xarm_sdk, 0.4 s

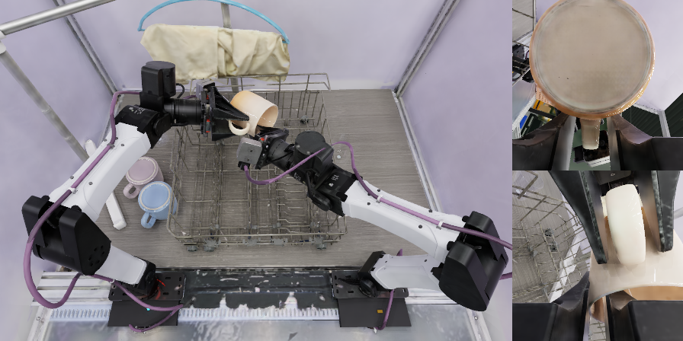R 316 6 307, 64 77 -5, 48 -34 81, 12. L 297 31 356, 11 -97 -22, 29 -18 94, 34. Camera -112 -6 856, 50 1 -87, -1 -100 -1
right.set_servo_cartesian([315.9, 6.0, 307.0, 93.8, -35.7, 138.0])
right.set_gripper_position(115)
left.set_servo_cartesian([296.7, 30.6, 356.3, 103.1, 15.3, 9.7])
left.set_gripper_position(331)

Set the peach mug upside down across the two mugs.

right.set_servo_cartesian([316.2, 6.9, 310.5, 93.0, -35.8, 139.0])
right.set_gripper_position(0)
left.set_servo_cartesian([297.4, 30.4, 358.5, 102.9, 14.2, 9.3])
left.set_gripper_position(0)
